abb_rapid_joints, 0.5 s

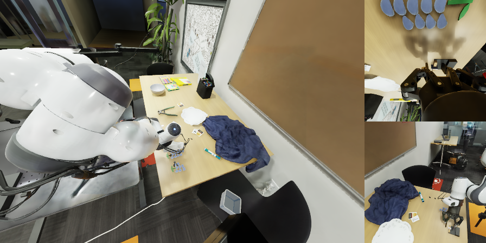R joints -73 72 33 -128 -65 164 -74, 396 -29 18, 3 45 -89, -100 7 0, 48. Camera 250 -507 754, 33 61 -73, 92 -37 10
MoveAbsJ [-72.6,71.5,33.3,-128.3,-65.4,164.4,-73.9], vmax, fine, tool0;
g_MoveTo 48.1;

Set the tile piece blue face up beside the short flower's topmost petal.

MoveAbsJ [-72.8,71.0,33.4,-128.9,-65.2,164.3,-73.8], vmax, fine, tool0;
